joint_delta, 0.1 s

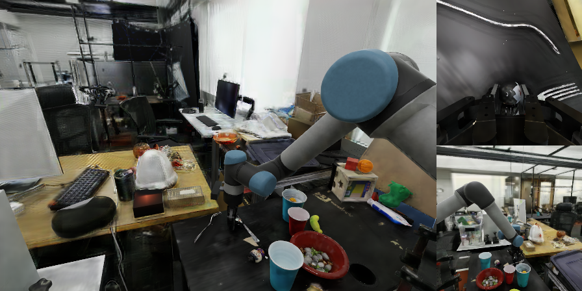R joints -183 -32 84 -143 -90 -41, 704 102 23, 0 0 -100, 62 -78 0, 28. Camera 236 582 619, 71 -60 -37, -64 -76 2

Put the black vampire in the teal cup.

R500500501498500500473
